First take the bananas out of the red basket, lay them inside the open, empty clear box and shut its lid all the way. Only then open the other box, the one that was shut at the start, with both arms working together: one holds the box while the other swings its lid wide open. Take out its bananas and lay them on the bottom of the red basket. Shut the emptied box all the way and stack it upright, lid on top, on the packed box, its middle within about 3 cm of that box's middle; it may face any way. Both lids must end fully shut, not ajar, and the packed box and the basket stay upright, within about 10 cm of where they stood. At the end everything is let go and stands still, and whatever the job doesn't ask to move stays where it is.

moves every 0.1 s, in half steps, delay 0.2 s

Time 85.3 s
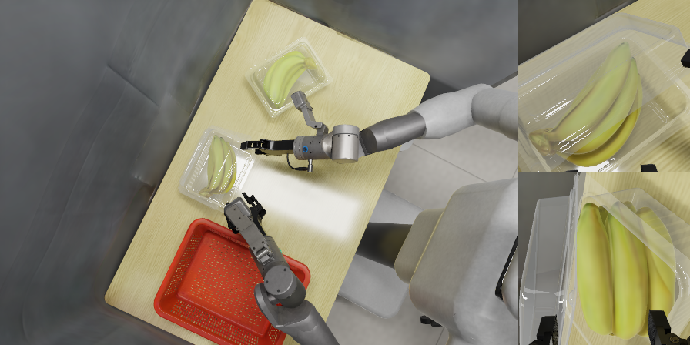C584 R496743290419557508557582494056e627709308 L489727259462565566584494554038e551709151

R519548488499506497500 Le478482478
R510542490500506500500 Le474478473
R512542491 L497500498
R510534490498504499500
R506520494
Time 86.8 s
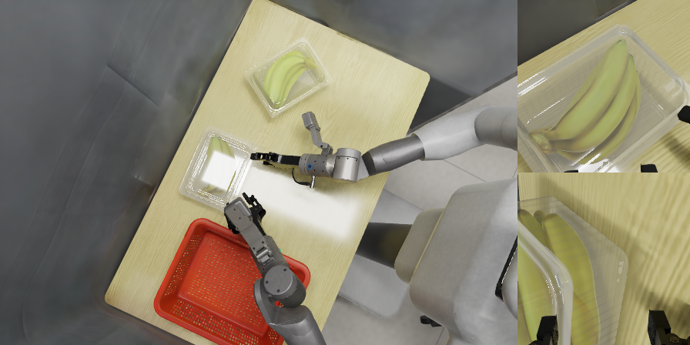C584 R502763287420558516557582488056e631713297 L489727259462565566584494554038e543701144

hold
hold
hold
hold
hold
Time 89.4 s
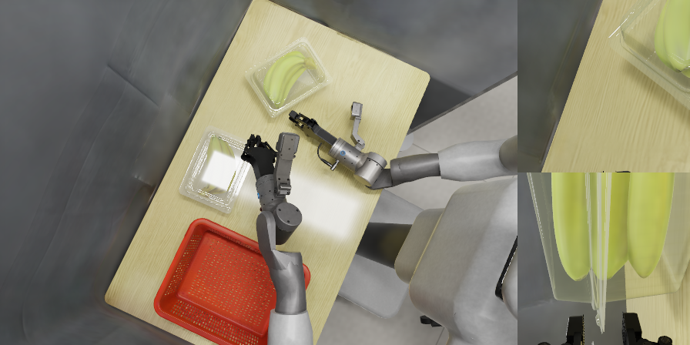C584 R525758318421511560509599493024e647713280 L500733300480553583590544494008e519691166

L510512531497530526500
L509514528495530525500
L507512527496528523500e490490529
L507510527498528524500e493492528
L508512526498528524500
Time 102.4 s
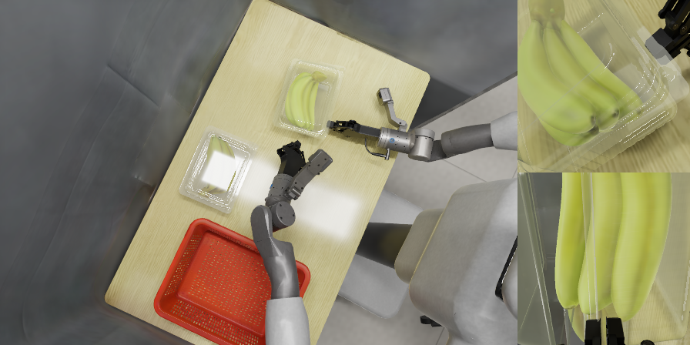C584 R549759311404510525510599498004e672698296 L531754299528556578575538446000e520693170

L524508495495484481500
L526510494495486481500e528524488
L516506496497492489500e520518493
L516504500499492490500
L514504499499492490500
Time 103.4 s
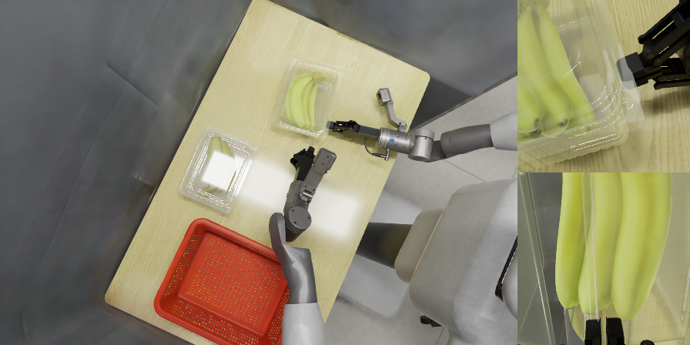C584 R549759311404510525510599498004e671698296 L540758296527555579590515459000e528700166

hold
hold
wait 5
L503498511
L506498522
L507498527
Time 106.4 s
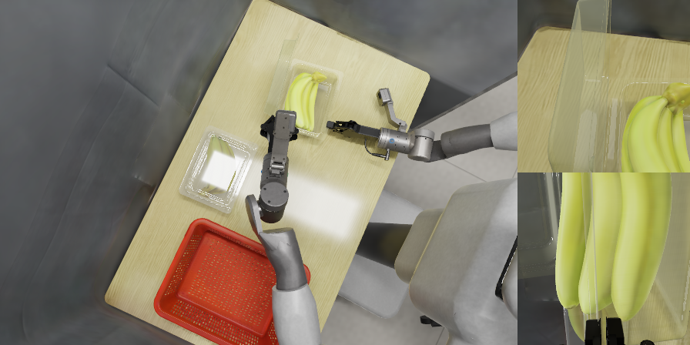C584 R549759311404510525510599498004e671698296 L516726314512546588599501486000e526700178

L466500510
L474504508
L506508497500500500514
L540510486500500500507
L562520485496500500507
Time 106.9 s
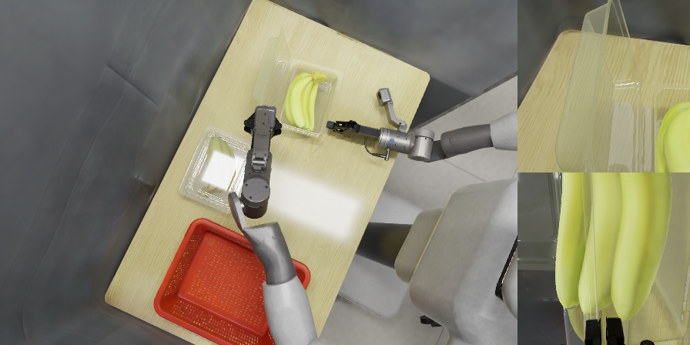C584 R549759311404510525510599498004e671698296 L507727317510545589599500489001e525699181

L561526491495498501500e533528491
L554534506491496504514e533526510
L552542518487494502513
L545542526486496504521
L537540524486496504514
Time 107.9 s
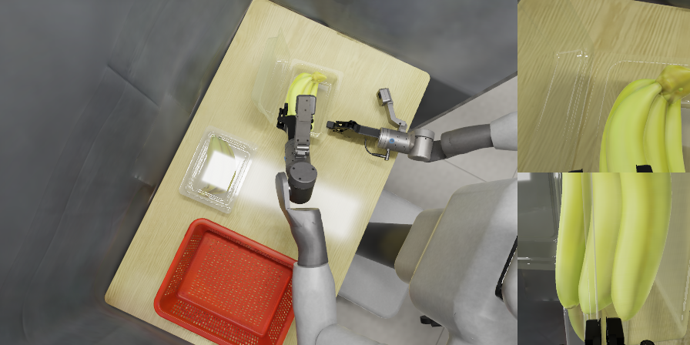C584 R549759311404510525510599498004e671698296 L525740321501558582600505495037e534706188

L509518508495498501500
L509514508496498502500
L509516505495498501500
L510516506
L509514505496500502500
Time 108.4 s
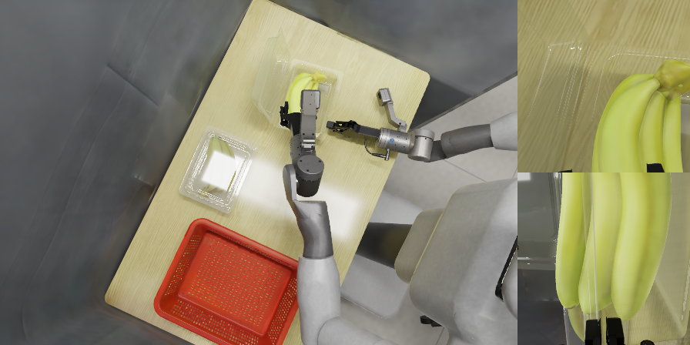C584 R549759311404510525510599498004e671698296 L528744323499561579600506497046e536706191

L505510503
L504506500
L500504500
L500504500
L500504500
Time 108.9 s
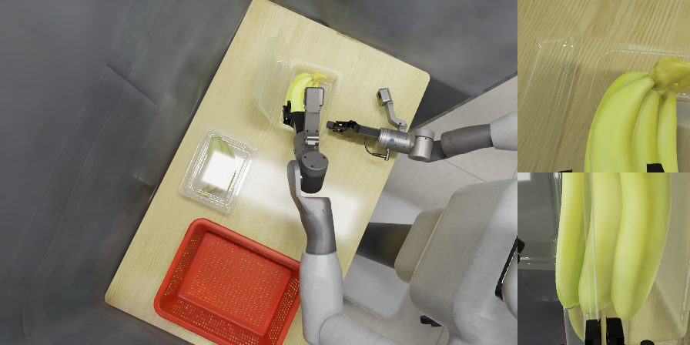C584 R549759311404510525510599498004e671698296 L529745324498562578600507497046e537706193

L498504499
hold
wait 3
L499518502500504500500
L500536504498508499500
L496550502498510499500
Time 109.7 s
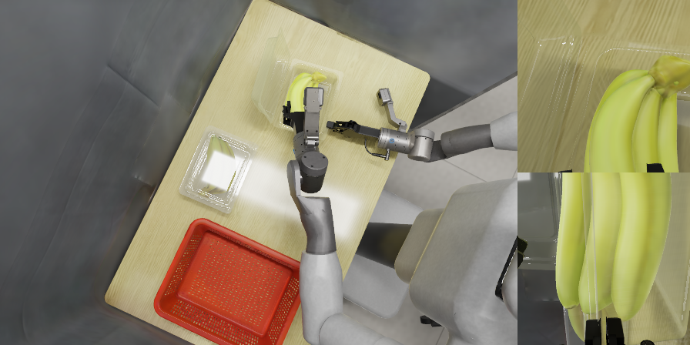C584 R549759311404510525510599498004e671698296 L530746324499562578600507496046e537706193

L495548504500512500500
L498538503499506502500
L497528501
L502516504
L502514501
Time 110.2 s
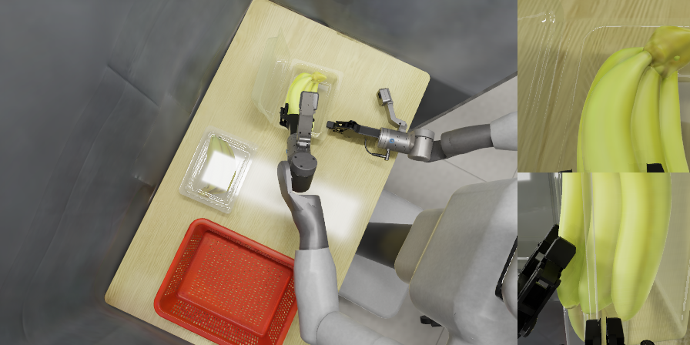C584 R549759311404510525510599498004e671698296 L529756325504563578599507489046e535705195

L503506499498500499460
L503502499498502499460e493496500
L503500499501502498466
L500500500500500500472
L498502499500498500472
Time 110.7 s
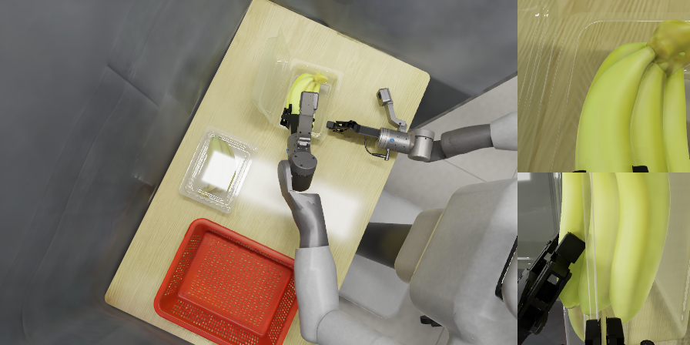C584 R549759311404510525510599498004e671698296 L529758325505563578599507488028e536705195

L500500500500500500472
hold
hold
L502470501504500500490
L503440499508500498490
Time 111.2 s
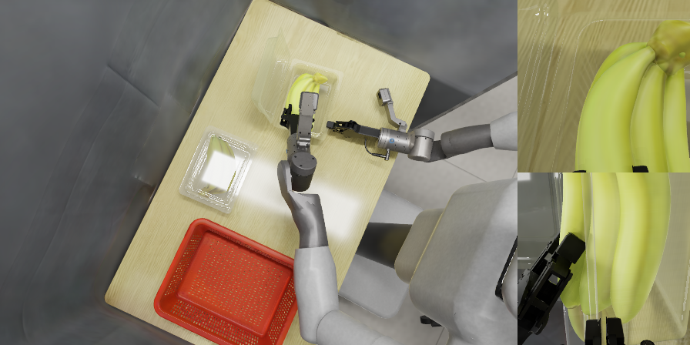C584 R549759311404510525510599498004e671698296 L529758325504563577599507489028e535705195

L504424500510500499490
L503424499510500499490
L504424500512502500490
L503428499512500500490
L499430486510498499490
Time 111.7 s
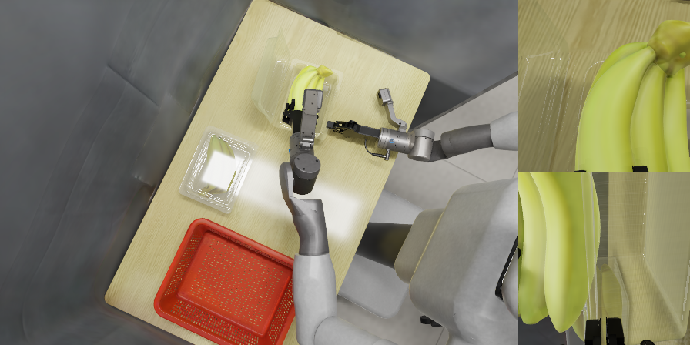C584 R549759311404510525510599498004e671698296 L530744325505558581599507489028e534704191

L495430472510496499490
L493450475507496500490
L490470462507492500490
L483480442507488500490
L480484431505486499490
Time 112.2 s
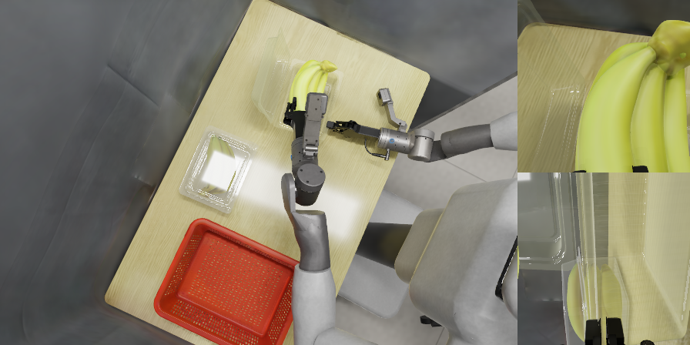C584 R549759311404510525510599498004e671698296 L529728319502550586599507493028e533705183

R500500500500500500527 L479486432505486499490
R500500500500500500527 L477488431505484499490
R500500500500500500521 L477490429505484499490
R500500500500500500505 L486492453504490500490
L482496455503488499490
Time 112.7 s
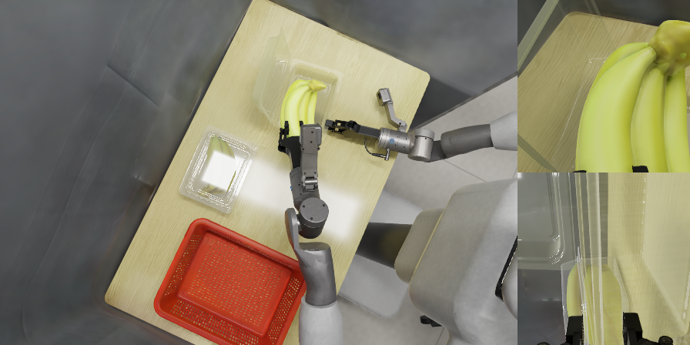C584 R549760311404510525510599498027e671698296 L523725304492547588600507505028e538707168

L475494444503482499490
L468494431503480499490
L482496455503488499490
R516496496500500500508 L478498457502486501490e531502470
R530494492500500500508 L468496447502480501490
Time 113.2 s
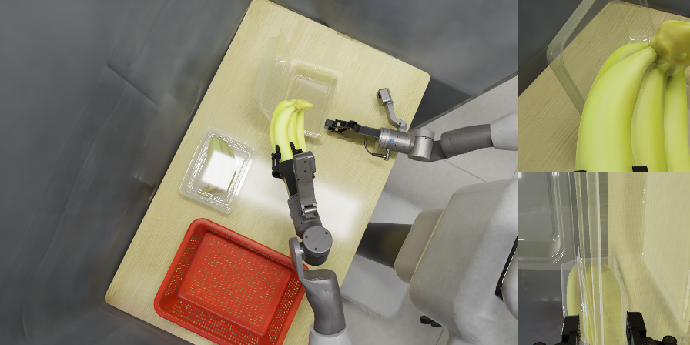C584 R549760311404510525510599498029e672697296 L517724289480545587598507520028e544707154

R540492491500500500506 L462498434501476498490
R525494496 L478500457501486498490
R505482503498504499500 L477500459500484500490
R489464507498510499500 L466498448500478500490
R484456507499510497500 L460500437500474500490
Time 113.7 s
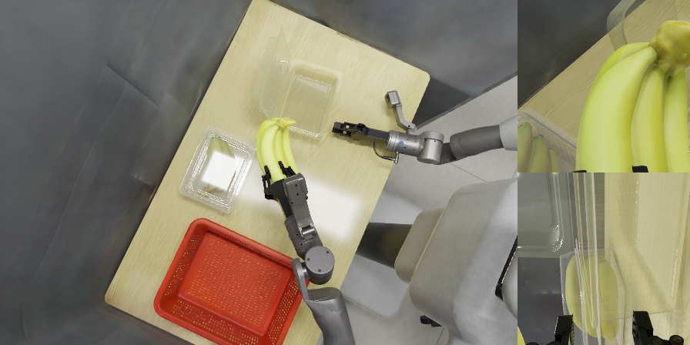C584 R555758309404512526511599497037e675695296 L509723278466544583593507535028e552707146

R489470503500506500500 L477500459500484500490
R480464507500508500506 L479500460501486498490
R468454511499512497506 L466498448500480500490
R457438510499514497500 L457500435500474500490
R471458506498510499500e498508483 L477500459500484500490
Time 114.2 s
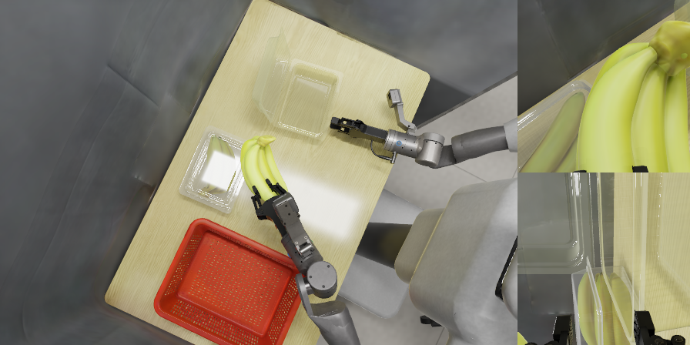C584 R551751311407515533514599495040e677694295 L502723266453544577587507550028e558706141

R469460505497506498500e494510487 L477500459500484500490
R465460512497508494500 L467500446500478500490
R454444515497510494500 L459500435500474500490
R469460510499506497500 L477500459501484498490
R467462504498504496500 L479500460501486498490e531500495
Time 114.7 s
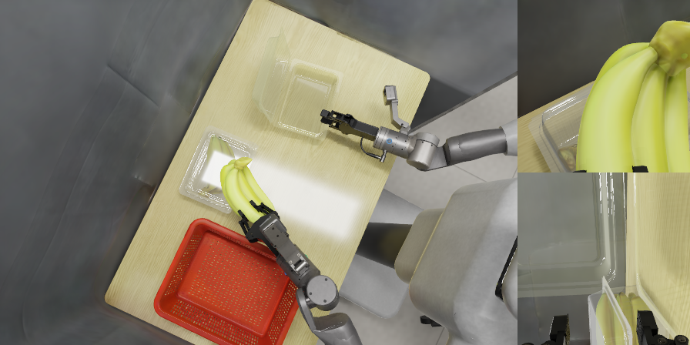C584 R542741314412523541521597491042e674696294 L492723251438544565574507567028e565704137

R463468508494504490500 L472500444502480501490
R450450510493504492500 L466502432502476501490
R465464508496504495500 L481502457500484500490
R465466508496502495500 L484502456500486500490
R461470507494502487500 L479502444502482501490
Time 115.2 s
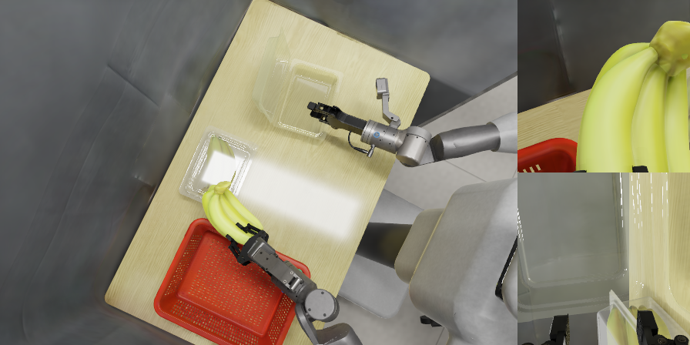C584 R535735315415530543527595486042e669700296 L486724240429544556564507576028e572703134

R449454512494502487500 L474506429501478503490
R464464507496500495500 L485504454500486500490
R464466509496500495500e458520505 L489504452500486500490
R463472508494502487500e440524507 L485502438502482501490
R450454515493504489500 L483508425501480503490
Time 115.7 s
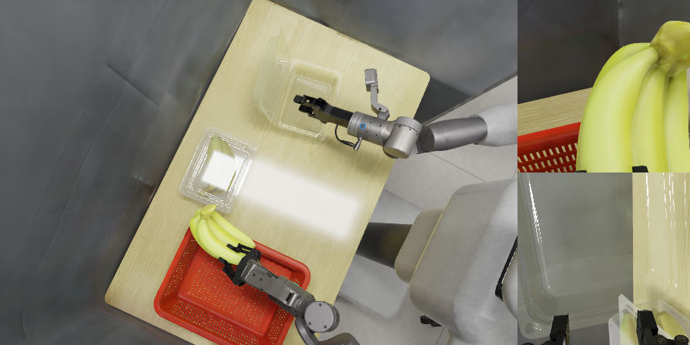C584 R526730317420542542537591481042e658705300 L482725227422543545553507585028e578701131

R462464510494502494500 L488506449501486503490
R462464510495500493500 L491512448500486500490
R456470512493500484500 L488516437501484498490
R447456516494502487500 L488520428499482497490
R464468509 L500538440496484491490
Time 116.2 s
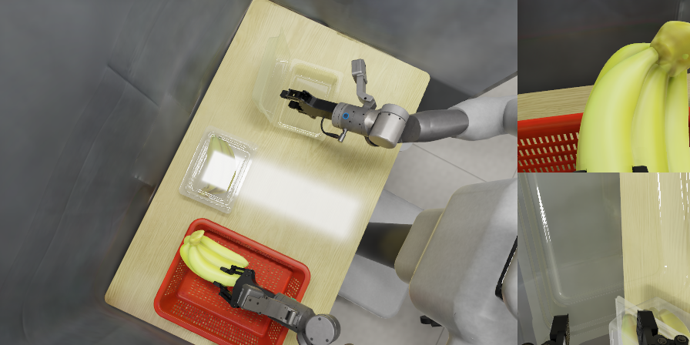C584 R518725319427555539549583474042e644709303 L478726213415541535540506591028e585698129

R484482504 L509550452495488485490
L511548465495492485490
L510540476494496487490
L512536486495498488490
L510532490497498489490e507506508
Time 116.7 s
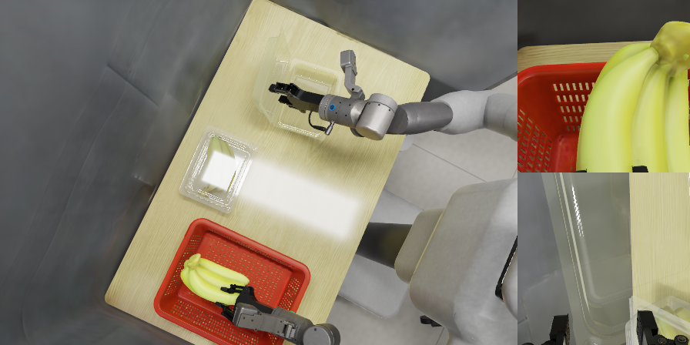C584 R512720320429559539552581472042e633709306 L479735201417549525532506595028e590696128

L509526492496498491490
L507520495498498492490
L504516498
Re502494513 L504516498499500495490
Re501494514 L506516497499500495490
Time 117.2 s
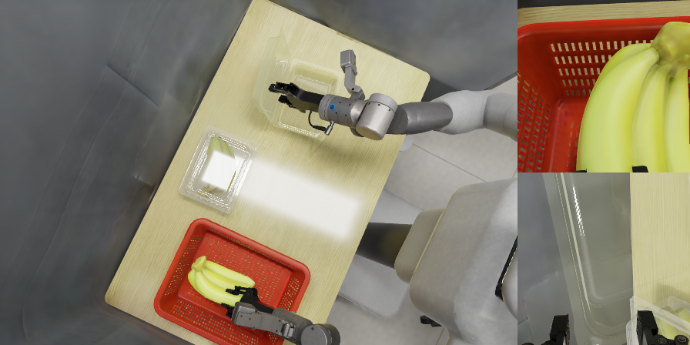C584 R512720320429559539552581472042e633709306 L481742199421557522531507595028e590697129

L504514498499500495490
L504512498
L501506498
hold
hold
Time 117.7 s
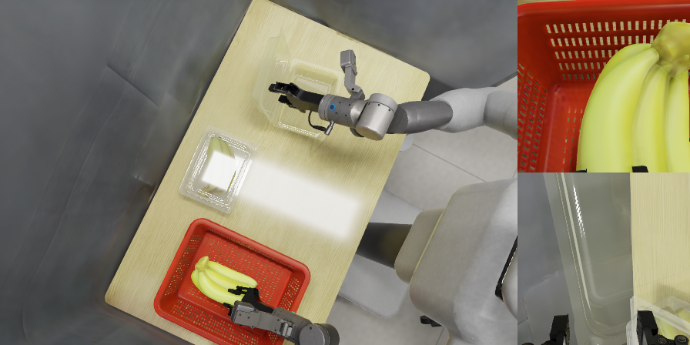C584 R512720320429559539552581472042e632709308 L482745199423560521531506595028e590697130

hold
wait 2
R478508510497500494500 L503518502493494500490
R456516521492502486500 L507536504487488499490
R451520525494502490500 L509544512487488499490
R456524523 L506542513487488502490
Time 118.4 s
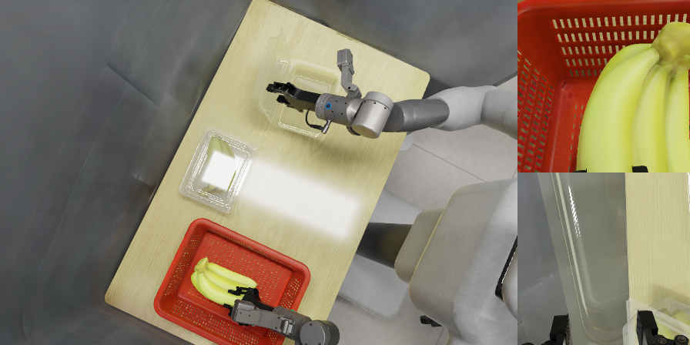C584 R509722322433564537556577469042e629709308 L483749198422561515527512596028e590699132

R472526516 L506534510493492500490
R482520511 L504526509
R489510507 L501514503
R493508505 L501510503
R516496496503500506500 L499504502500500500518
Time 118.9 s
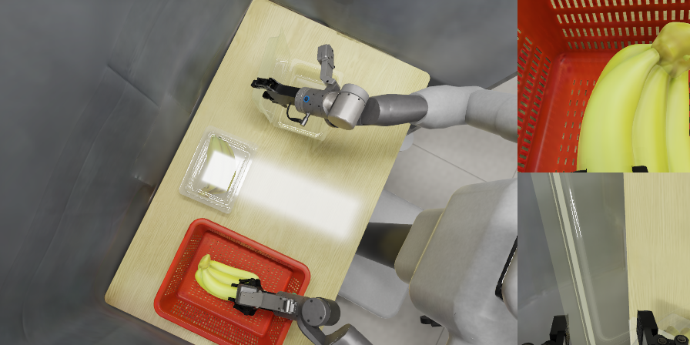C584 R502727325433565537557576469042e623709308 L484756200421561506521517596028e590704138

R540490486505500512500e557502501 L499502502500502500518
R563490479506500513500e580502498 L499500502500502500515
R570492471507500511500
R547500479504500505500
R547504479502498504500
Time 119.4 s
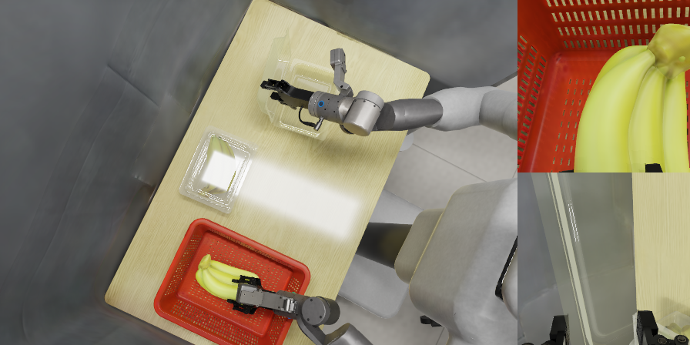C584 R509725323428557540550582472042e632709308 L484757200421561507522517596044e590704138

R560502480504498509500
R555504481503500506500
R557514482502500504500 L503478499501500503500
R562514481505500507500 L505456499501500505500
R557520482502500504500e569484468 L503458499501500505500
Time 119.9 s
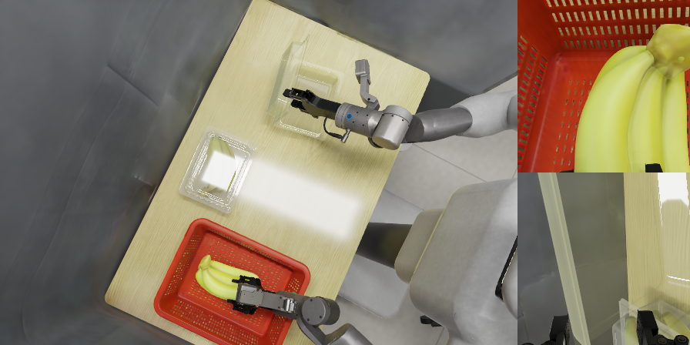C584 R522724319425551542544586475042e649707305 L484756200421561507522517596044e590704138

R554528483501498503500e569478468 L501458498502502508500
R558530483503498506500 L500450500501502510500
R552532486 L502460501500502507500
R550538485500494500500 L497462501502502508507
R550540485501490503500 L494458499504502514507
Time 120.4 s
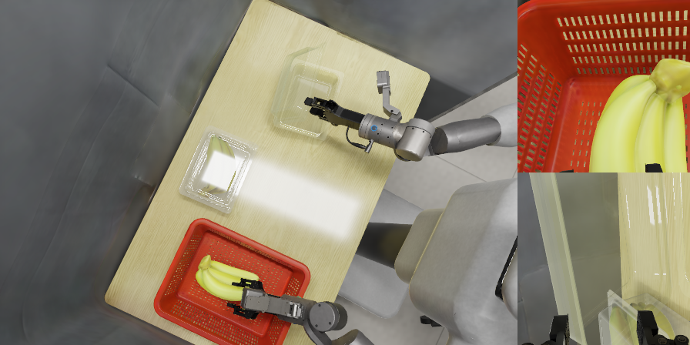C584 R536730314421545542540589479042e667700300 L485745200417555509522517596044e592701135

R545542489501492498500 L493464500503502511500
R542550492500492496500 L492470502503502511508
R542554492499490495500 L486462501503502515507
R538550494499492495500 L490470501502502513505
R531550495499492495500e518482492 L497486501
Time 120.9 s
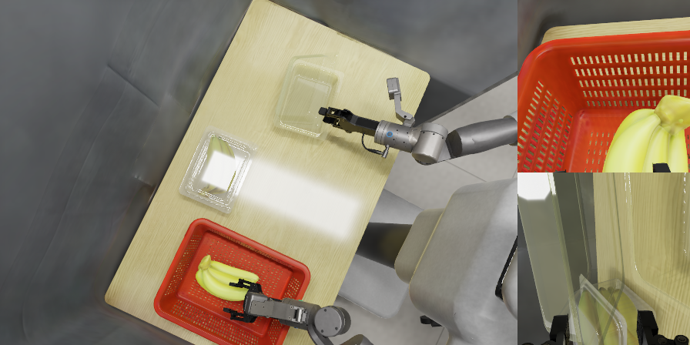C584 R544738311417543536539590482042e676693299 L483737200412547511522518596055e592699133

R529562494500490493500e514488492 L500496500
R526556499500492493500
R518546501499492497500
R511542502500492500500
R510544503500494500500
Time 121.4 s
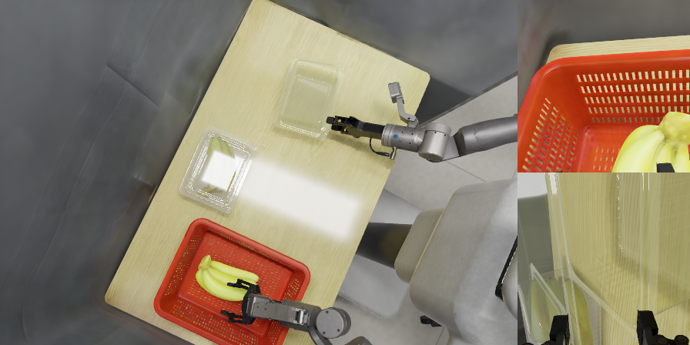C584 R551751309416547528544588485042e680689299 L482734200411544512522518596057e592698132

R505534503
R504518500
R498514499505496512495
R496514500507494525495
R502518501505498515500
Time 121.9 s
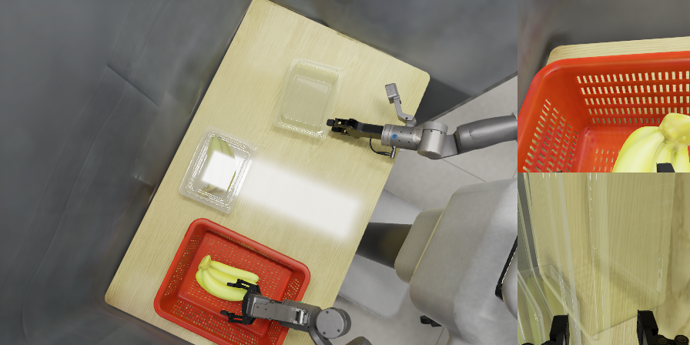C584 R551757310413542525540591488042e679690299 L482734200411543512522518596057e592698132

R496512502506500517490
R487500502508498530490
R488506505507498532484
R486504504508500530489e468538468
R487502502506502522493e472532472
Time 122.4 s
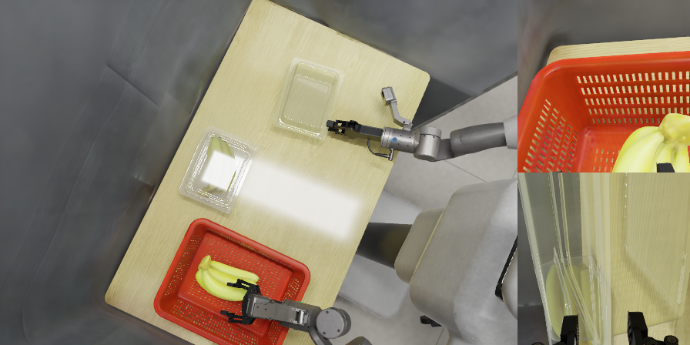C584 R550759310406522525521598494029e676694295 L482734200411543512522518596057e592698132

R494504503502502508479
R498502503502500501480
R498502499500500500489
R498502499500500500489
R501502498500500500489
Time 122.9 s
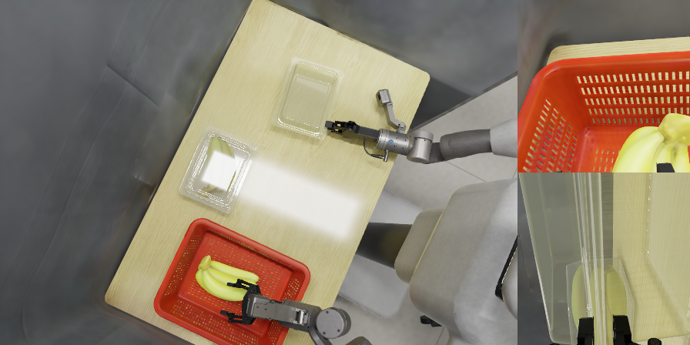C584 R548759311404509526508600497012e672699291 L482734200411543512522518596057e592698132

R501502498
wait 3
R499466495503500506490
R494432490505500515490
R481406482505500515490
R472402477502500508490
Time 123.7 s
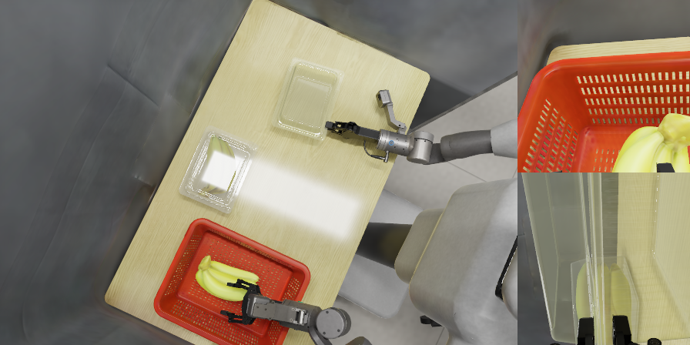C584 R548755310404506526506600498012e672699291 L482734200411543512522518596057e592698132

R462404466501498505490
R454410460501496503490
R447432455499492502490e491510488
R444450456500490504490e482518487
R452466467501492503490
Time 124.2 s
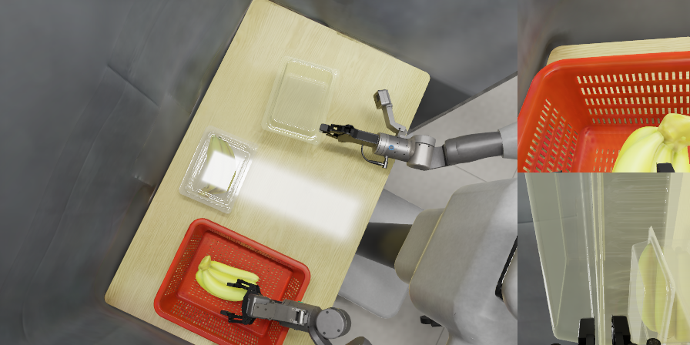C584 R539735302403502524502600500011e674697291 L482734200411543512522518596057e592698132

R448474465501488503490
R442482460499486502490
R438488459499486502490
R439490458501486503490
R437490457502486501490
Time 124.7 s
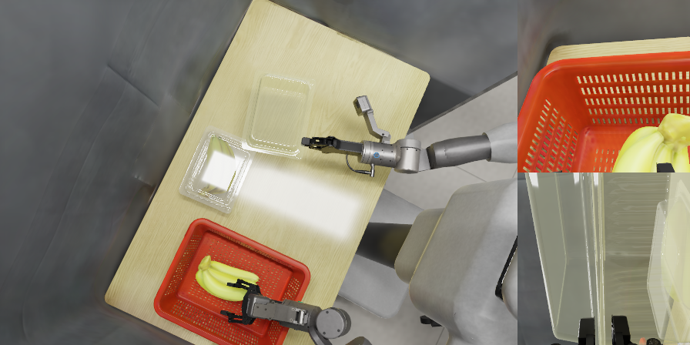C584 R527730292401502514502600500011e668702290 L482734200411543512522518596057e592698132

R437492457500484500490
R436490458499484502490
R436492458502484501490e446526489
R436492458502484501490e444524488
R439492465499488502490
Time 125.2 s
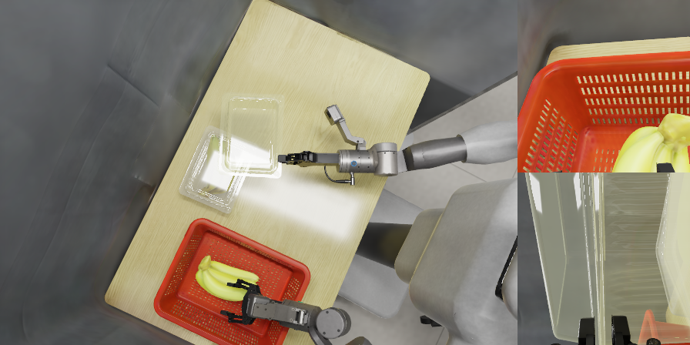C584 R512729280400502500502600500011e656709291 L482734200411543512522518596057e592698132

R446492469499488502490
R455494469500490500490
R464494479502492501490
R472494481501494503490
R483494493
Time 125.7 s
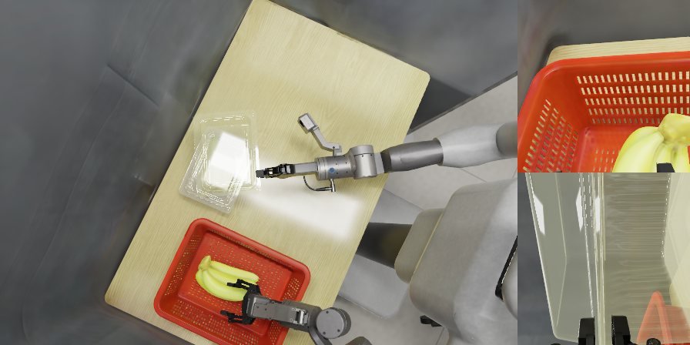C584 R499729271401502489502600500011e644713289 L482734200411543512522518596057e592698132

R488500493500498500490
R488504493500496500490
R486506492
R488504493
R490504494499498502490
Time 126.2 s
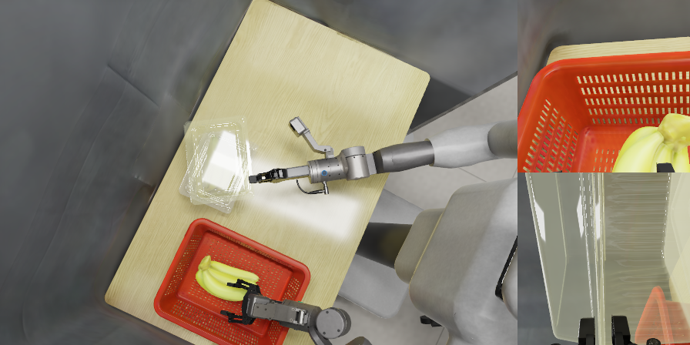C584 R495730268401503485503600500011e640714289 L482734200411543512522518596057e592698132

R490504494
R490504497502498501490
R493498496
R497496501
R497494501
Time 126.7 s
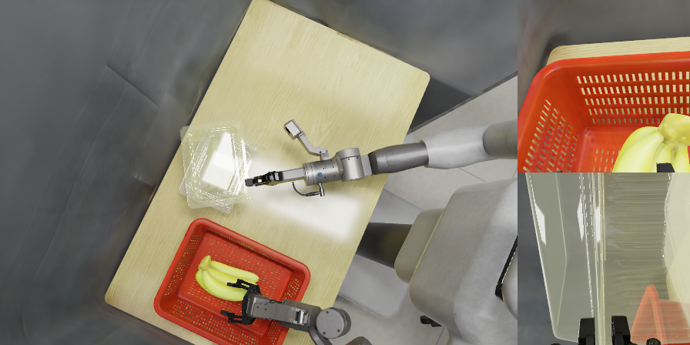C584 R493732267401503484503600501011e637714289 L482734200411543512522518596057e592698132

R497494501
R499494502
R500496500
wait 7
R500508500
R500516500
R501522503
R500516500
